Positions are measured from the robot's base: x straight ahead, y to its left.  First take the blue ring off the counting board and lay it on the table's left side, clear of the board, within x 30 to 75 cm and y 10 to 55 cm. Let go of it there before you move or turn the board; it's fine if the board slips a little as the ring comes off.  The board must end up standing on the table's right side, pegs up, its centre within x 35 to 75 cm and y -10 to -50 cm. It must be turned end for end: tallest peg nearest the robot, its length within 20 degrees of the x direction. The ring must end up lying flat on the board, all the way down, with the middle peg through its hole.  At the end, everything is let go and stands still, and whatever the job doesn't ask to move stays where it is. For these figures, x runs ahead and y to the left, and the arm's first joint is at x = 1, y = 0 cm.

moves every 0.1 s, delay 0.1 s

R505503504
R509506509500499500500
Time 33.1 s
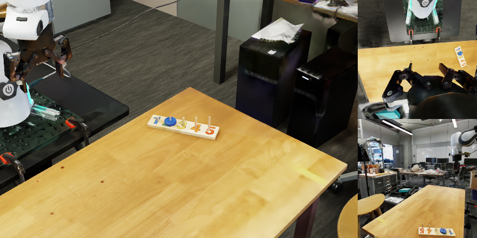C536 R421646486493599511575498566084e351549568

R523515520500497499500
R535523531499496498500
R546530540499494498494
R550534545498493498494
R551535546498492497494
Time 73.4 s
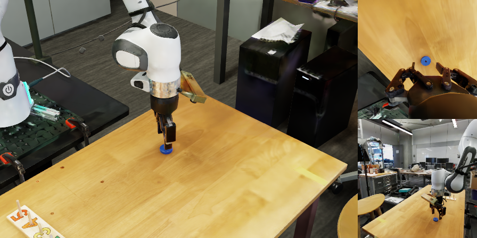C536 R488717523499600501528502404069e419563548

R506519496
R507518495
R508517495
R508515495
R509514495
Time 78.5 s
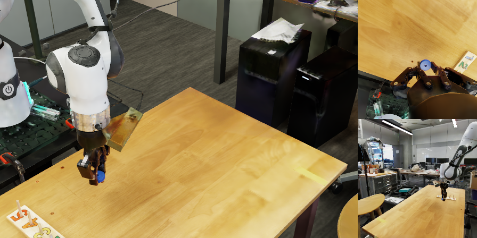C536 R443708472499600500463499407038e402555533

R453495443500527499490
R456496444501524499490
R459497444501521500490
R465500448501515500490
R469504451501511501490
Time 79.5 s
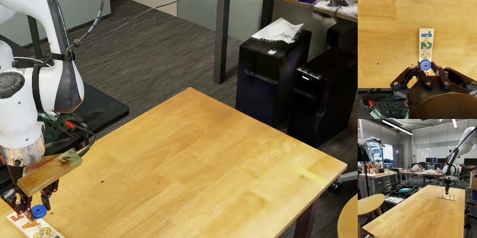C536 R416708445501600500433500426038e401558522

R504511489
R504507489
R503505489
R501505490
R500504494
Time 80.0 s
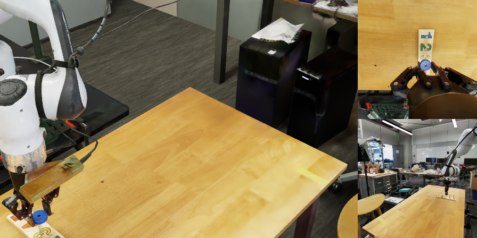C536 R417711443500600500434500425038e403560520

R500503497
hold
hold
R501499502
R500498502
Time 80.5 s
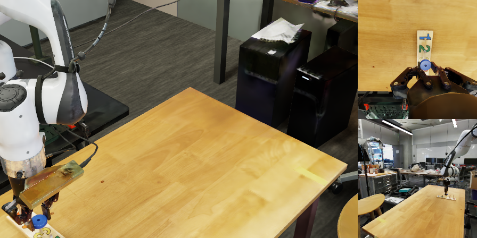C536 R417712442500600500434500425038e404561519

R500498502
R500498501
R500498502
R500498502
R500498502
R500498502
R500498502
R500498502
R500498502
R500498502
R500498502
R499499502
R499499502
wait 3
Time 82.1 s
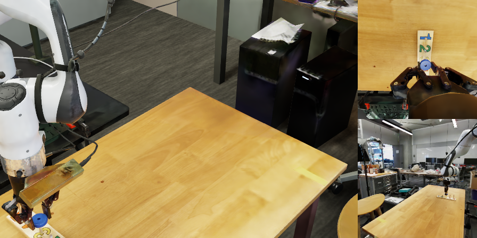C536 R417711442500600501434501425038e404561519

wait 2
R499503498
R499505498
R499506497
R499506497
R499507497
R499507496
R499507496
R499508496
R499509496
R499509496
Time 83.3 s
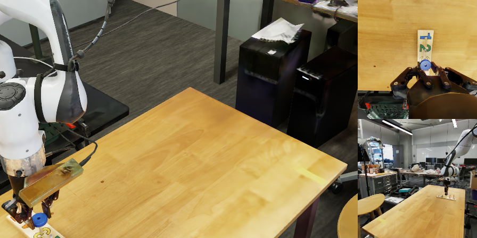C536 R417712443501600501433501425038e404561519

R499509496
R499508495
R500506493
R500505493
R500505492
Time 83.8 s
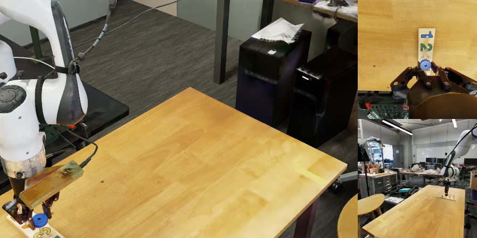C536 R417713444500600502433502426038e404561518

R500505492
R500505492
R500505493
R500505494
R499505495
R499505495
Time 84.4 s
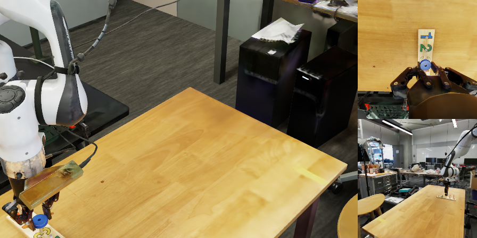C536 R417713443501600501434501425038e405562518

R499505496
R500503496
R501500497
R501498498
R501497499
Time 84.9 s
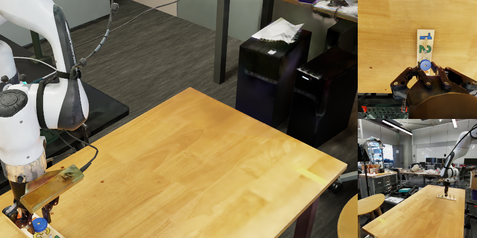C536 R417715442500600500434500425038e406563517

R501497500
R500497500
R500498501
R500498501
R500501500
R500505500
R500509499
R500511499
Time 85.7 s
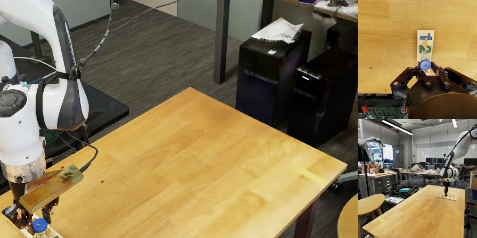C536 R417715442501600500434501425038e406563516

R500512499
R499513499
R499514499
R499512499
R499511499
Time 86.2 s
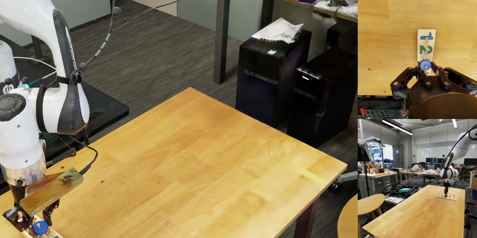C536 R417718442501600500434501425038e407564515

R499510499
R500508499
R500507500
R500506499
R499505499
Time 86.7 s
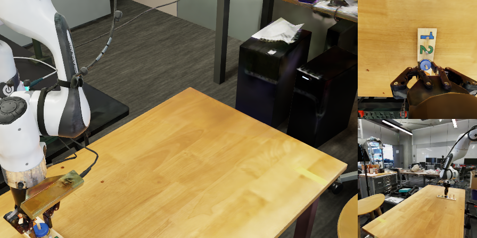C536 R417719442501600500434501425038e408565514

R499505499
R499505499
R500505499500500501526
R500504499500500501526
R500502500500500501526
R500500500500500500517
R500499500500500500508
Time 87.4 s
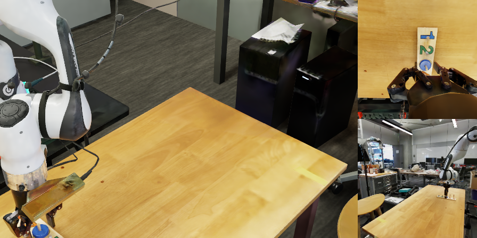C536 R417721442500600500434500425063e408566513

hold
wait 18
R500492501
R500485501
R500467502
R500450505
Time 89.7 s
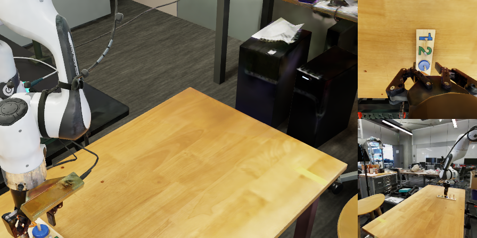C536 R417718440500600499435499424063e406564515

R501442509
R502440512
R501452514502502498500
R500466515502502499500
R499482514
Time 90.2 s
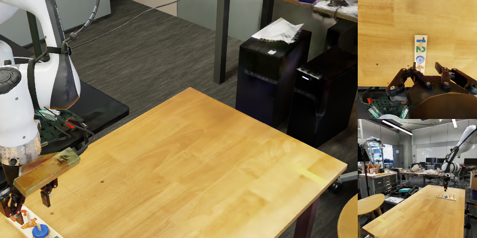C536 R417698439501600498434499424063e398556523

R499492512
R500498509
R500500506
R500501505
R499500504
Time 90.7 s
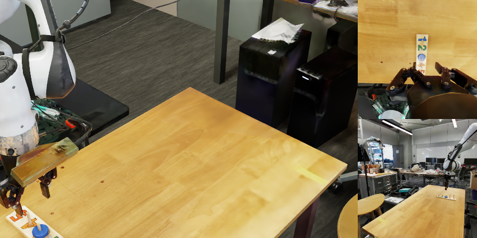C536 R417696441501600499434500425063e393553526

R499500503
R499500502
hold
hold
hold
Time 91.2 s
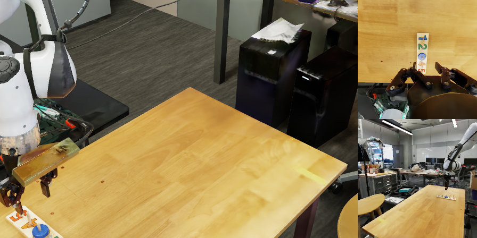C536 R417697442500600500434500425063e393553526

hold
hold
hold
hold
hold
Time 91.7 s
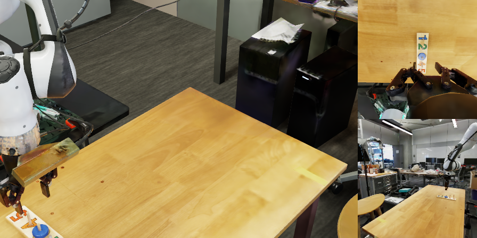C536 R417697442500600500434500425063e393553526

hold
hold
hold
hold
hold
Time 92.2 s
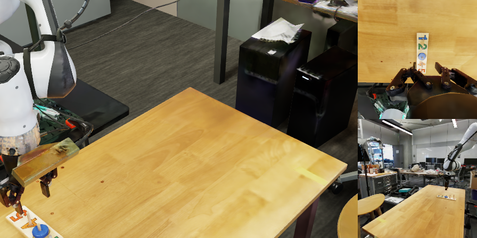C536 R417697442500600500434500425063e393553526

hold
hold
hold
hold
hold
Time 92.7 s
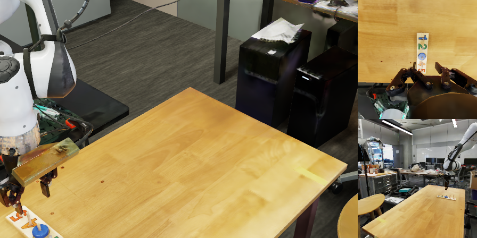C536 R417697442500600500434500425063e393553526

done
